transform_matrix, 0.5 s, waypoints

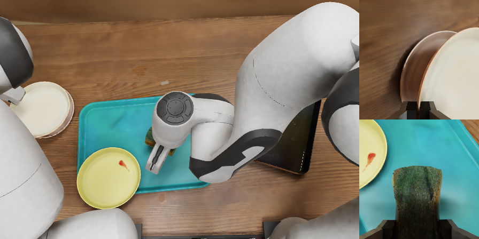R 273 92 92, 6 12 -99, 90 -44 0, 42. L 421 569 70, -14 -34 -93, -29 -89 36, 3. Camera 29 37 905, 36 2 -93, -1 -100 -3
right matrix: 0.433 0.899 0.061 0.273 0.891 -0.437 0.120 0.092 0.135 0.002 -0.991 0.092; gripper: 0.042
left matrix: 0.948 -0.286 -0.139 0.421 -0.317 -0.887 -0.336 0.569 -0.027 0.363 -0.932 0.070; gripper: 0.003

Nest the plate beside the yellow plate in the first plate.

right matrix: 0.434 0.899 0.061 0.273 0.891 -0.438 0.121 0.092 0.136 0.002 -0.991 0.092; gripper: 0.000
left matrix: 0.944 -0.308 -0.120 0.434 -0.330 -0.878 -0.346 0.574 0.001 0.366 -0.931 0.039; gripper: 0.000
